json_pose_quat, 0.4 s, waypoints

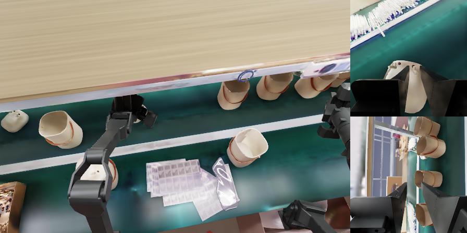R 314 -440 293, 86 -37 -34, -38 -3 -93, 25. L 530 180 56, 70 -28 -66, -51 -84 -18, 18. Camera 55 101 822, 46 -8 -88, -17 -99 0
{"right": {"position": [0.314, -0.440, 0.293], "rotation": [0.273, -0.510, 0.641, -0.504], "gripper": 0.025}, "left": {"position": [0.530, 0.180, 0.056], "rotation": [0.031, 0.867, -0.279, 0.411], "gripper": 0.018}}

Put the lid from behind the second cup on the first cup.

{"right": {"position": [0.314, -0.439, 0.293]}, "left": {"position": [0.535, 0.178, 0.051], "rotation": [0.031, 0.867, -0.279, 0.412]}}
